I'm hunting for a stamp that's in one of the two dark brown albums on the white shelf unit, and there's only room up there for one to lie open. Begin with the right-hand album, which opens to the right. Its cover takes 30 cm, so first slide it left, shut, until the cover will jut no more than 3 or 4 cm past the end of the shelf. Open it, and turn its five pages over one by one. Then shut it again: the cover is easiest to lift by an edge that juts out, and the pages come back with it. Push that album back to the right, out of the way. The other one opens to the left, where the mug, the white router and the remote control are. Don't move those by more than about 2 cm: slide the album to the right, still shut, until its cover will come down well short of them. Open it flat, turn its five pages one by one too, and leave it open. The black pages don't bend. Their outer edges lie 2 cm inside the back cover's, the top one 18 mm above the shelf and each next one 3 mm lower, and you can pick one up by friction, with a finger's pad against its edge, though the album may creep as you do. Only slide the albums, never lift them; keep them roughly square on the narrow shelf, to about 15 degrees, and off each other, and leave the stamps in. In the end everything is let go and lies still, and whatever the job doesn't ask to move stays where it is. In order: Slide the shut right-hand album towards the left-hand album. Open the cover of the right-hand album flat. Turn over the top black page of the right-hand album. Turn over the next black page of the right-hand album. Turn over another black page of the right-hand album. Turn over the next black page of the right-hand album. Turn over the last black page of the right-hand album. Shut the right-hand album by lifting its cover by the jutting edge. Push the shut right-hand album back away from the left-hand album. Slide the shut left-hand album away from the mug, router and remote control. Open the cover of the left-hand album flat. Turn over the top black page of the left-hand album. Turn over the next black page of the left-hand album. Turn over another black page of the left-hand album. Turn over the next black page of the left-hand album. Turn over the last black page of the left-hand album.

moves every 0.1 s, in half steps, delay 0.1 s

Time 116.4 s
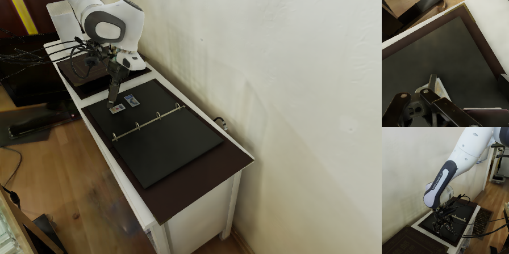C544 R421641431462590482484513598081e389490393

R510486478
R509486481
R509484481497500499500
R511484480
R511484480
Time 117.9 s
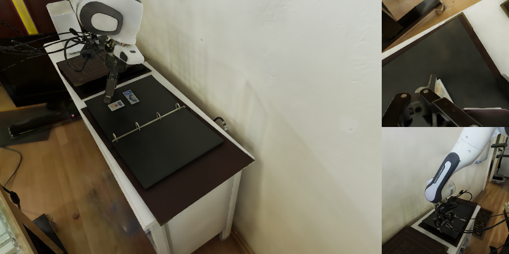C544 R421634430461591484486511598081e388483390

R511488480
R511488480
R511486480497500499500
R512484477
R512482477
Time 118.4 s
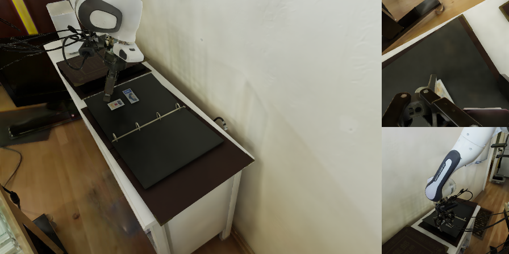C544 R421632430461591485487511599081e388481389

R512482477
R512484477497500499500
R512484477
R512484477497502499500
R512482477
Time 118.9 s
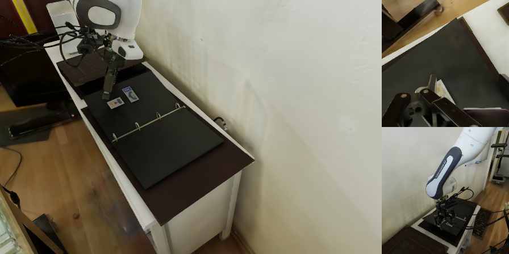C544 R422629429461591486488510599081e387479388

R513480475
R513478475497502499500
R515476474
R515474474497502499500
R516474471499504498500
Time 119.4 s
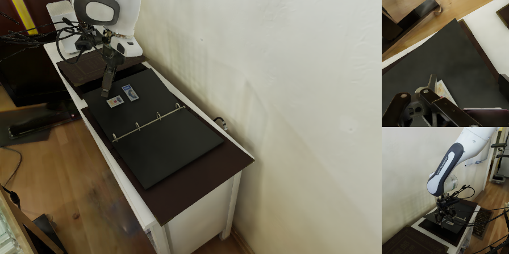C544 R422626428461591487489509599081e387476386

R516472471
R516472471
R515478474497502499500
R515480474497502499500
R517480473497504499500
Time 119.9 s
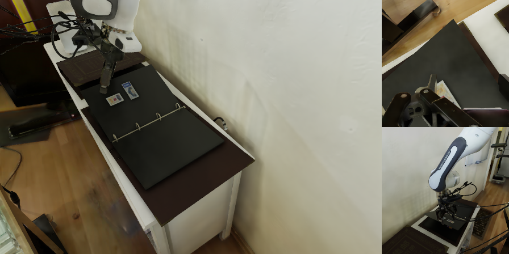C544 R423621426461591489492508599081e386472384

R519480472
R518478471499504498500
R520476470
R520476470499504498500
R520478470499504498500
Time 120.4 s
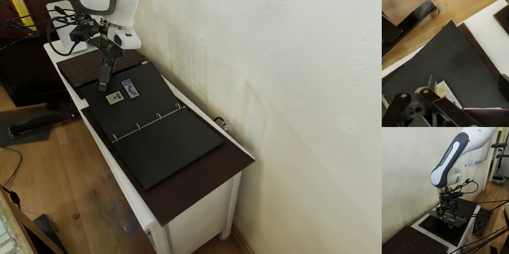C544 R424617425461592492494507600081e386468381

R520478470499504498500
R520480470499504498500
R520480470499504498500
R519486472
R519486472497504499500
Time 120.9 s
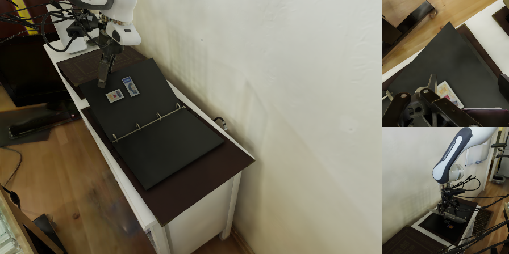C544 R425612422461592494497505600081e386464378

R520486472497504499500
R520486472499504498500
R522484469499506498500
R523484468500506500500
R523484466500506500500
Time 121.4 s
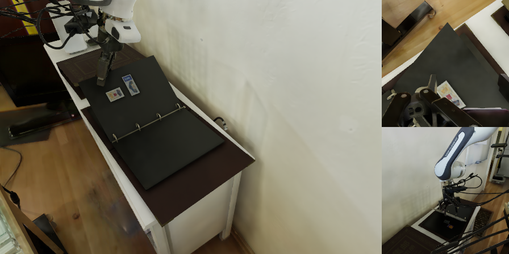C544 R427609421461592496500504600081e386462375

R524484466
R524484466500506500500
R524484466
R524484466500506500500
R522490471
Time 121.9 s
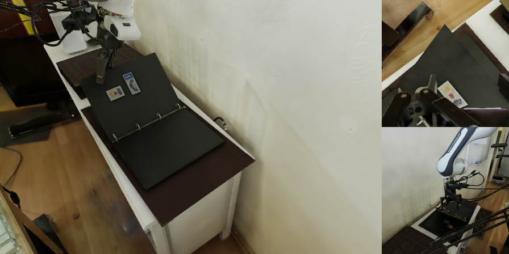C544 R428605418461592499504502600081e385458372

R522492471498504501500
R523494468498504501500
R524492466498506501500
R528492464498506501500
R529490461498508501500
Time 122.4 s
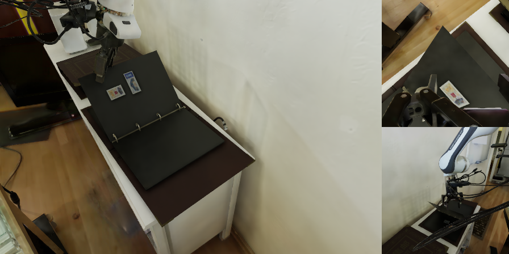C544 R430602416461592502507501600081e385456369

R529492461498508501500
R530492459498508501500
R530494459498508501500
R530494459498508501500
R529494461497506499500
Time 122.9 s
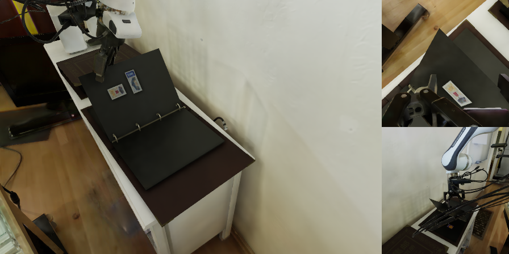C544 R432600412461592505512500599081e386454366

R525494472
R520492485
R517492495
R516492497
R516494497
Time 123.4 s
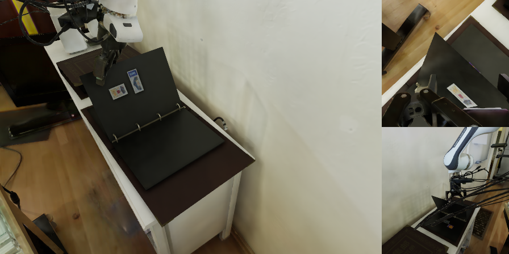C544 R434600408461592505515501599081e386454365

R514494498
R511496500
R507498501
hold
hold
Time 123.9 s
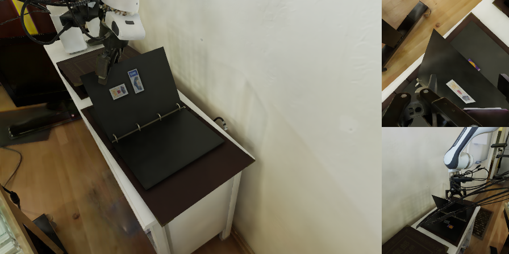C544 R436599407462592505514501599081e387453364

hold
hold
hold
hold
hold
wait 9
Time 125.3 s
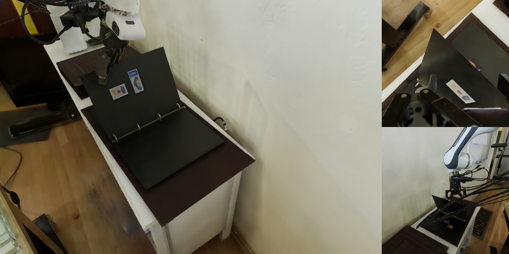C544 R436599407462592504514501599081e387453364

hold
R519494483510490498500
R540488466520478496500
R559484449530470494500
R569482438534466494500
R571480437538464492500
R567480443540464492500
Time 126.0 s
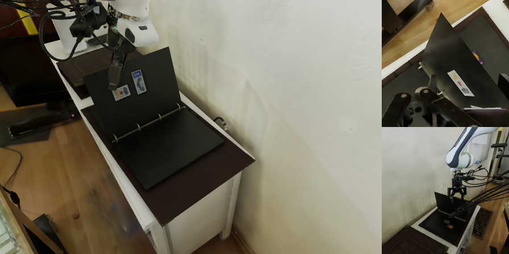C544 R444599400462592508497490599081e391454362

R563482449541464493500
R561486454541464493500
R564492457541464493500
R569500457541464493500
R571516459534468494500
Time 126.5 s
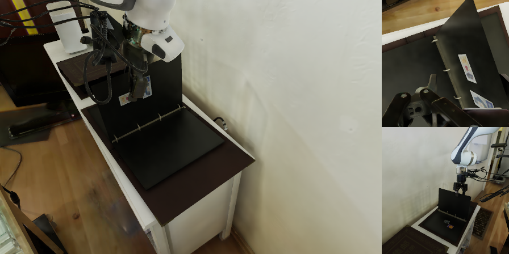C544 R457597387462591519473469591081e398454356

R574532460526474495500
R564536471518482497500
R560550477512486497500
R559562479510488498500
R560572478508490499500
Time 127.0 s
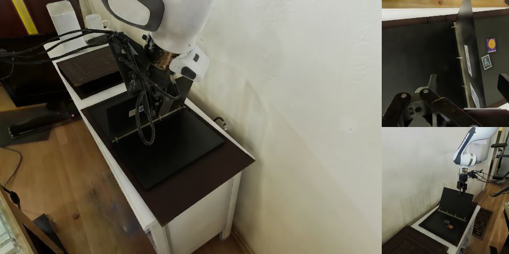C544 R468601378461589525459459582081e408460356

R546556487508494499500
R542562482506494498500
R540566481504496498500
R542574476501496497500
R535556485
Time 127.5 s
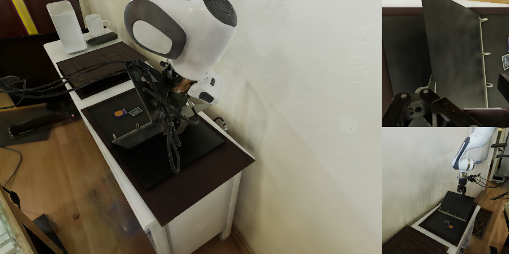C544 R475613371459588523455459579081e417470358

R533566486503498497500e540552498
R532572488503496497500e542558497
R529564492
R527572491
R525580493501500493500
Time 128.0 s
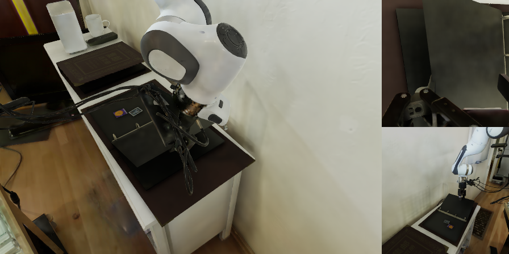C544 R478624367457588521453459578081e424479359

R528568494501502493500
R530554494503502492500
R535534485504502494500
R543518477505502491500
R544490475505502491500
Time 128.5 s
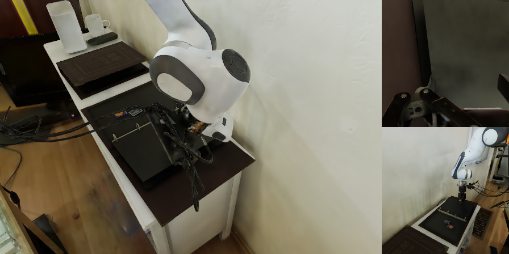C544 R480634364457588519453460578081e428487358

R540466476504502494500
R523428492504502494500
R503396512
R468412531496498495500
R436438543486496493500
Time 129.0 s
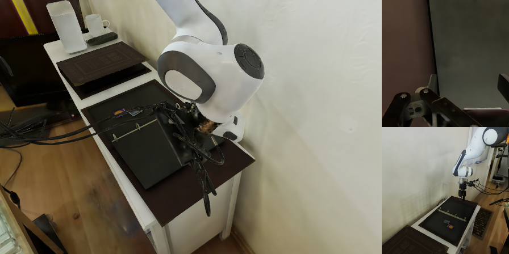C544 R486628362459589521452459578081e428486357

R408470550477496492500
R424490535479496492500
R428498535478498490506
R434496535479498487506
R434492539478498485505
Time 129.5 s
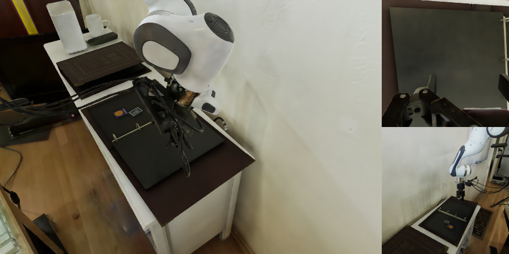C544 R474625372459591511449467579084e419478364

R449488528484500487500e449458518
R450484535484500487500e449460518
R451484543486500488500
R445484554486500488500
R455486543489500489500
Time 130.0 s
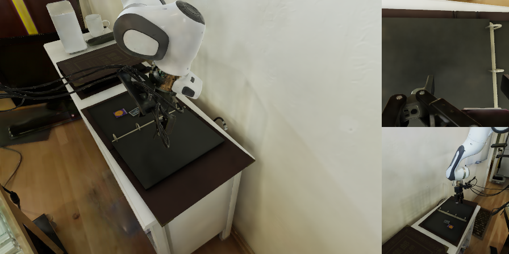C544 R464626381462593500446478581087e411475371

R453488548488500488500
R453488553488500488500
R450488561486500487500
R461488547491500489500
R461488551491500489500
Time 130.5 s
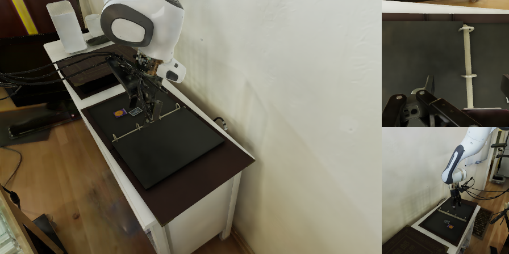C544 R454626392465593492444486581087e403474376

R461490556488500488500
R458490564488500488500
R468490553491500489500
R469492559491498489500
R468494562489498489500
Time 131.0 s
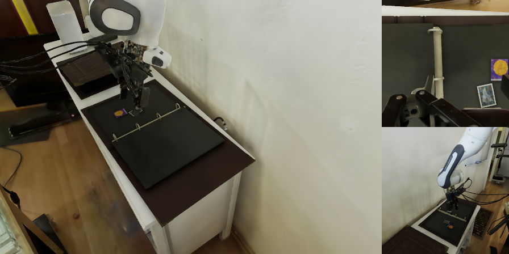C544 R446625404468593484442493581087e395474381

R465498570486498488500
R473500553488500492500
R467504555486500493500
R466506558483498492500
R466506558483498492500
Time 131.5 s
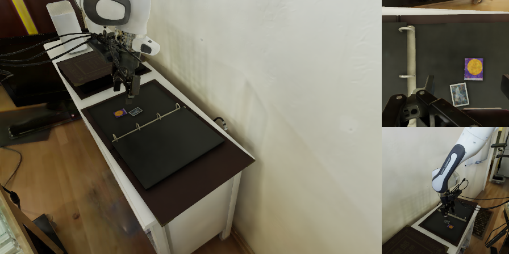C544 R438625415472593477440501580087e389476386

R461516567486498493500e477532527
R457528568491500493500e481536528
R461532562494500496500
R471542549
R481546536
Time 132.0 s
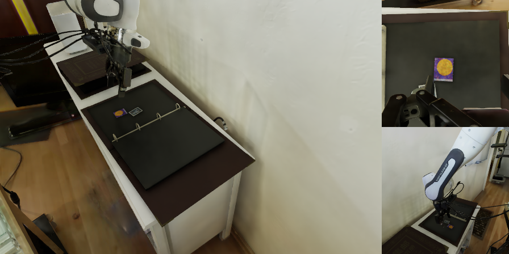C544 R429628427475592471439508579087e385481390

R487546530
R489542524
R492532523
R498526516
R501522513
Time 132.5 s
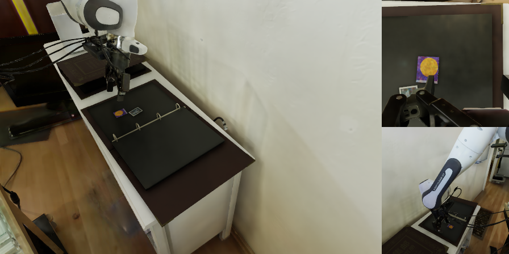C544 R426636431475592469438509578087e384488394

R501520508
R503520507504506498500
R503522507504506498500
R504522509504506498500
R503520512504506498500
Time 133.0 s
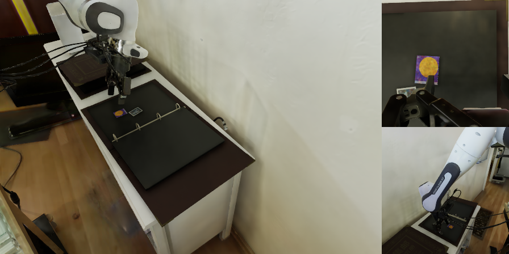C544 R427639430476591468438511577087e385491395

R502514514506506498500
R502510514506506498500
R500506515506506499500
R500504515506506499500
R499504513506506499500
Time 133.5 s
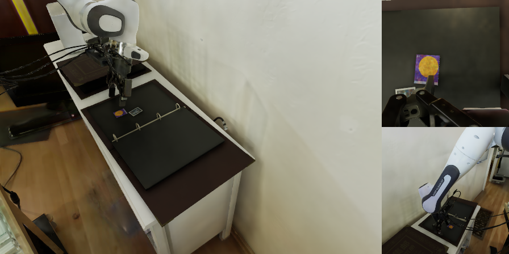C544 R427641430476591467438511577087e385493395

R500504511506504498500
R501504506
hold
hold
hold
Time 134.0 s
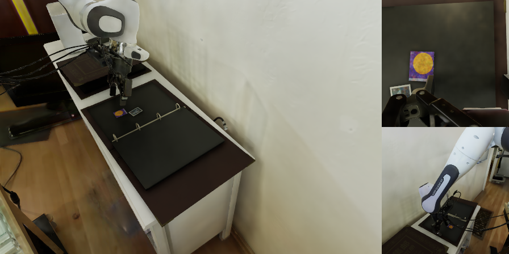C544 R427642432476592470439509579087e385493395

R498498496
R498498496
R498498496
R499498498
hold
R500496500
R500496500
R500496500
R500496500
R500496500
R500496500
R500496500
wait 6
R500502496
R502504495
R504506494
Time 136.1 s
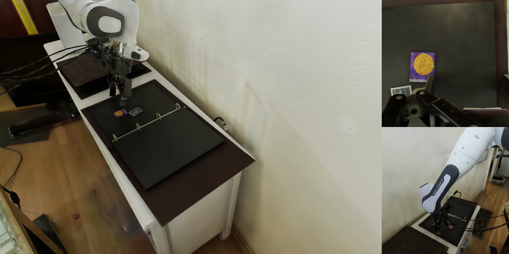C544 R427642432476592470440510579087e385492395

R506508493
R507510495
R507512497
R506514499
R506516499
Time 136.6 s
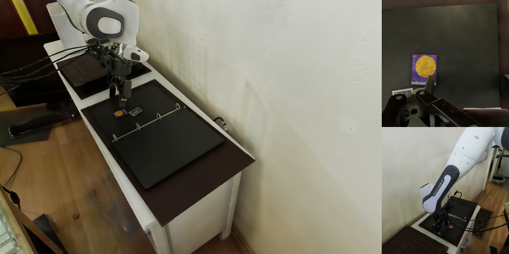C544 R427642430476592470440510579087e385493395

R507518501
R507520501
R507520501
R507520501
R507518501
R506518504
R506516504
R504512505
R500500500
hold
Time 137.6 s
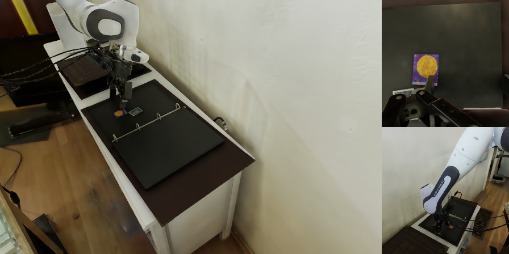C544 R427643430476592470439510579087e386493395

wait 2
R504502494
R508506488497502499500
R512506482
R515504478
R514504477497504499500
R516504476
R513502475
R509500476
R507496475
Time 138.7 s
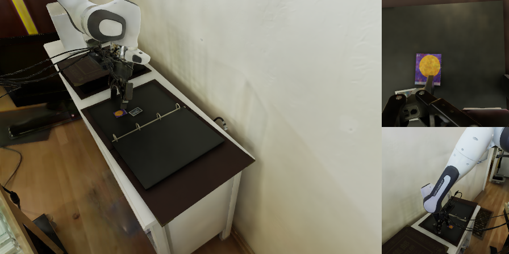C544 R428643429475592471440509580087e386493395

R506494473
R503490472
R503486471
R503482471
R503478471
R503474472496502500500
R502470475
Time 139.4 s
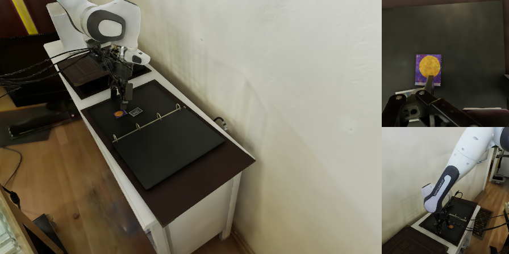C544 R428643429475592471441509580087e386492395

R503466477
R503464477497502499500
R503462477
R503460477
R503462477
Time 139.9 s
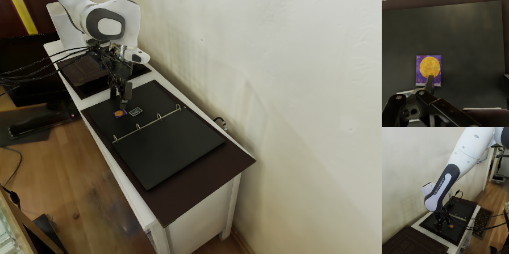C544 R428642428475592471441509580087e386491394

R503462477497502499500
R503462477
R503464477
R503464477
R505464476497502497500
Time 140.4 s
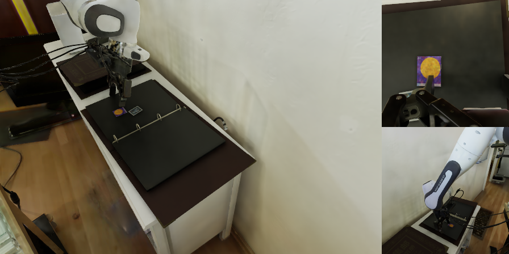C544 R428639428475593472442508581087e386488393

R505464476
R505464476
R503464477
R503464477
R503464477497502497500
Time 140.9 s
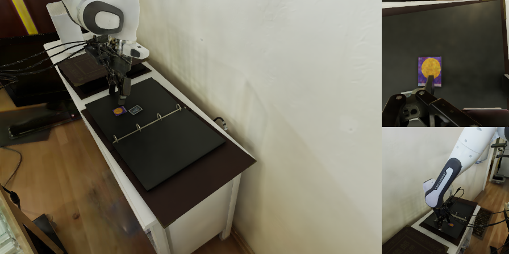C544 R428637428475593473442508581087e386486393

R504462474
R504462474
R504462474497504499500
R504462474
R504462474
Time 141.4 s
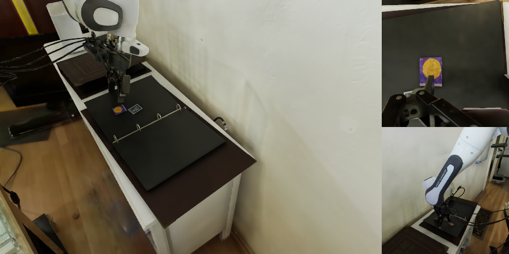C544 R429634427475593474443508582087e385484392

R504462474
R504462474497504499500
R503458472
R504456470
R504454470497504499500
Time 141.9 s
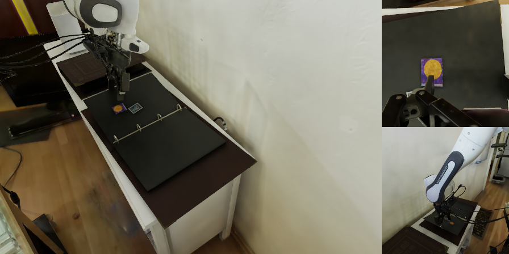C544 R429631427474593475444507583087e385481390

R506454467497504499500
R506454467499506498500
R506454467
R505454465
R504460468497504499500
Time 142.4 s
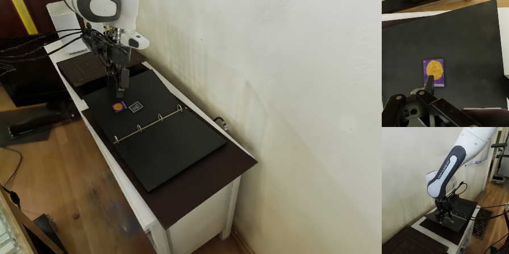C544 R430626425474594477446506584087e385477388

R504462468497504499500
R505462465497506499500
R507462465497506499500
R506460463497506499500
R506460463499506498500
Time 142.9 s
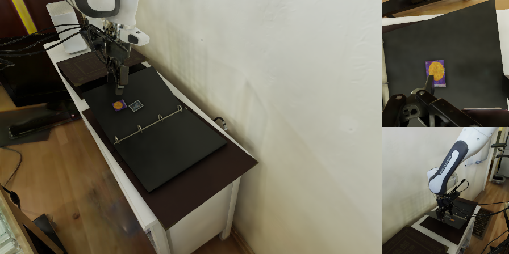C544 R431622423474594478448505585087e385473386

R506460463499506498500
R506460463499506498500
R506462463499506498500
R506464463499506498500
R506464463497506499500
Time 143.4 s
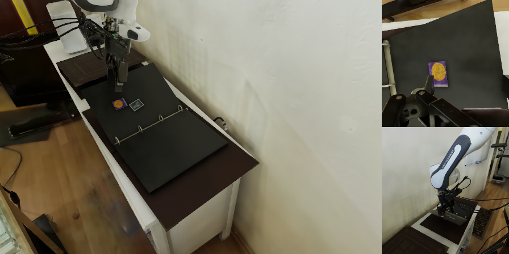C544 R433617421473594481451504587087e385470383

R505470465
R507472465497506499500
R506472463497506499500
R509470459497508499500
R510470457497508499500
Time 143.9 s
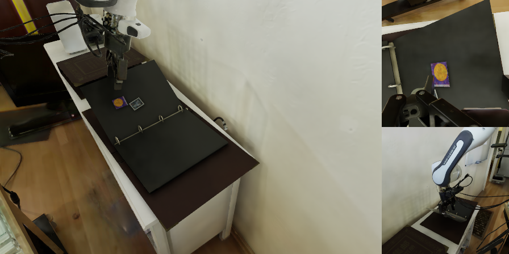C544 R434614419473595482453503588087e385466380

R510470457497508499500
R510470457498508501500
R510470457498508501500
R510472457498508501500
R510472457498508501500
